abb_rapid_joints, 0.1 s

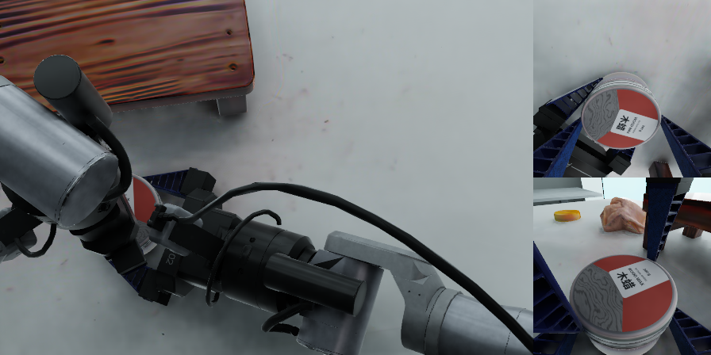R joints -32 -12 66 -63 -17 -8 -82, 346 176 13, 44 85 -29, 89 -46 0, 93. L joints -34 35 -28 -101 45 100 -62, 346 177 56, -1 0 -100, 94 34 0, 97. Camera 171 29 857, 23 -3 -97, -13 -99 0
T_ROB_R: MoveAbsJ [-32.0,-12.5,65.8,-63.5,-17.4,-7.7,-81.5], vmax, fine, tool0;
T_ROB_R: g_MoveTo 92.8;
T_ROB_L: MoveAbsJ [-33.5,35.3,-28.3,-100.8,44.5,100.1,-62.1], vmax, fine, tool0;
T_ROB_L: g_MoveTo 97.0;

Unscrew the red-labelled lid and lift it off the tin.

T_ROB_R: g_MoveTo 52.3;
T_ROB_L: MoveAbsJ [-36.0,38.8,-30.4,-103.0,48.8,99.8,-65.4], vmax, fine, tool0;
T_ROB_L: g_MoveTo 56.4;
